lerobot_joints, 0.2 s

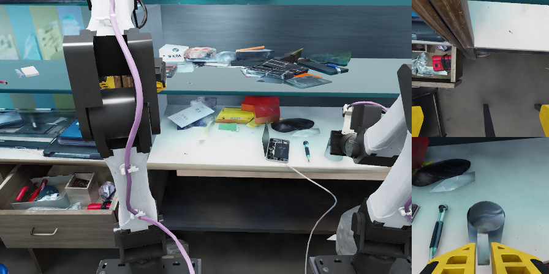R joints -12 76 19 33 1 1, 351 -296 94, 89 -21 -40, -23 -97 0, 8. L joints 13 77 98 -84 6 11, 274 263 288, 45 -1 -89, 1 -100 1, 93. Camera -370 113 510, 88 -2 -48, -2 -100 0
{"right_j1.pos": -11.7, "right_j2.pos": 75.7, "right_j3.pos": 19.4, "right_j4.pos": 32.6, "right_j5.pos": 1.3, "right_j6.pos": 0.9, "right_grip.pos": 9, "left_j1.pos": 12.7, "left_j2.pos": 77.4, "left_j3.pos": 97.7, "left_j4.pos": -84.1, "left_j5.pos": 6.0, "left_j6.pos": 10.7, "left_grip.pos": 100}

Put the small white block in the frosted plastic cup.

{"right_j1.pos": -13.7, "right_j2.pos": 77.0, "right_j3.pos": 19.2, "right_j4.pos": 35.6, "right_j5.pos": -1.5, "right_j6.pos": -0.6, "right_grip.pos": 4, "left_j1.pos": 12.7, "left_j2.pos": 77.4, "left_j3.pos": 97.7, "left_j4.pos": -84.1, "left_j5.pos": 6.0, "left_j6.pos": 10.7, "left_grip.pos": 100}
